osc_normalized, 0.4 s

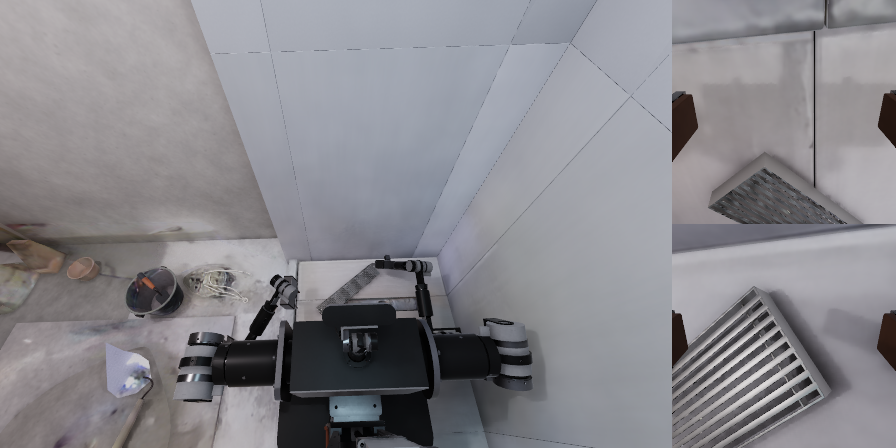R 554 -196 79, 43 36 -83, 6 -93 -37, 74. L 365 259 91, 5 -17 -98, 100 -8 6, 74. Camera -120 44 1493, 56 0 -83, -3 -100 -2

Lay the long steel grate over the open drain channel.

[0.000, 0.000, 0.000, 0.000, 0.000, 0.000, -1.00, -0.192, -0.258, -0.037, -0.119, 0.098, 0.418, -1.00]
